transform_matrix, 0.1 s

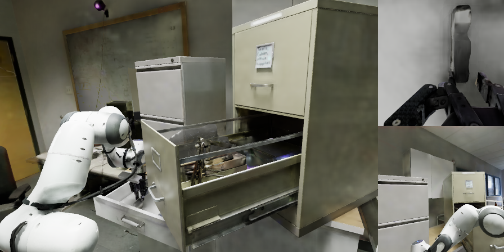R 549 290 -86, -10 2 -99, -8 100 3, 37. Camera -168 -551 589, 81 54 -24, 54 -84 -5
matrix: -0.992 -0.079 -0.101 0.549 -0.081 0.996 0.021 0.290 0.099 0.029 -0.995 -0.086; gripper: 0.037

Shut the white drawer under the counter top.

matrix: -0.992 -0.078 -0.098 0.549 -0.080 0.996 0.023 0.288 0.096 0.031 -0.995 -0.007
